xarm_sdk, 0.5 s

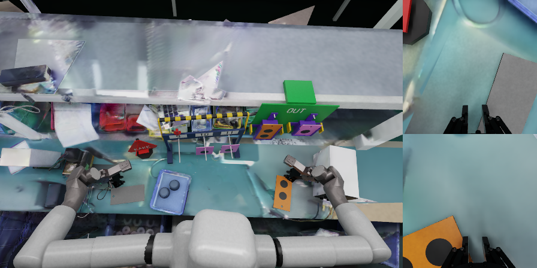R 355 -455 17, 22 27 -94, 80 -59 2, 21. L 292 470 64, 13 -25 -96, -89 -46 0, 21. Camera 77 54 1222, 39 -1 -92, 2 -100 2
right.set_servo_cartesian([354.6, -454.6, 17.2, 178.7, -20.3, 54.0])
right.set_gripper_position(254)
left.set_servo_cartesian([291.7, 469.5, 63.5, -179.8, -16.1, -62.7])
left.set_gripper_position(255)

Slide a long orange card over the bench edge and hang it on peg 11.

right.set_servo_cartesian([302.9, -443.8, 13.4, 179.7, -19.8, 53.9])
right.set_gripper_position(267)
left.set_servo_cartesian([291.5, 469.3, 63.5, -179.9, -16.1, -62.7])
left.set_gripper_position(266)
